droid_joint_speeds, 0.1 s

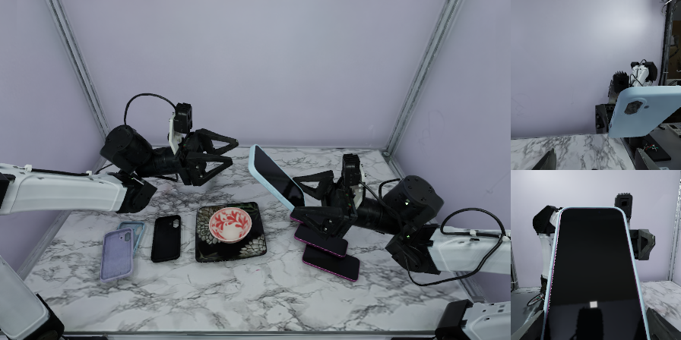R joints 44 69 26 60 -39 13, 171 -86 303, 9 97 23, 100 -9 -2, 75. L joints -36 93 52 69 57 -26, 245 46 347, -10 -96 25, -99 11 2, 60. Camera -175 0 652, 77 -1 -64, 0 -100 2

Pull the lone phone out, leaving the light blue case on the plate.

[0.00, 0.00, 0.00, 0.00, 0.00, 0.00, 0.42, -0.24, 0.05, 0.12, -0.31, -0.52, 0.25, 0.37]
